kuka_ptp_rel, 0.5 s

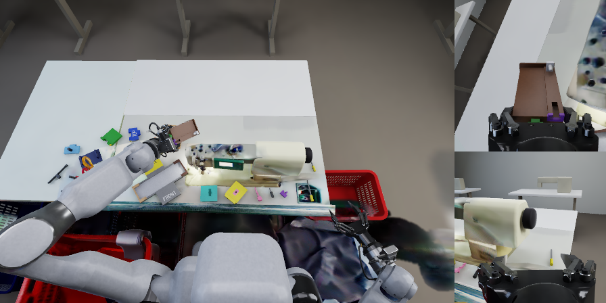R joints -107 68 100 117 37 -24 -66, 294 -447 188, 89 36 -29, 37 -93 -1, 88. L joints 81 47 -46 -113 -78 21 9, 573 229 265, 68 -18 -71, -72 -36 -60, 72. Camera 59 -20 1171, 43 3 -90, 2 -100 -2

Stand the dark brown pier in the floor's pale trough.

L: PTP_REL {A1 -12.49, A2 12.38, A3 8.46, A4 -3.61, A5 29.64, A6 -10.90, A7 22.49}
L: GRIP(31.1)
